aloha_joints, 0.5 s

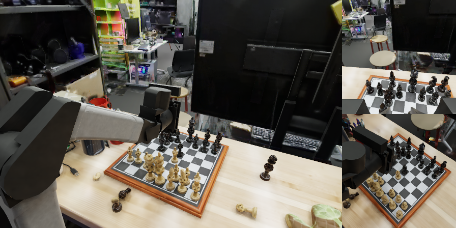R joints -7 92 59 17 -13 -4, 486 -24 190, 95 11 -28, 12 -99 0, 33. Camera -73 -256 566, 81 33 -49, 39 -92 3
[-0.121, 1.613, 1.026, 0.293, -0.228, -0.072, 0.45]

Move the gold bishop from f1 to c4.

[-0.338, 1.317, 0.908, -0.110, -0.287, -0.154, 0.37]
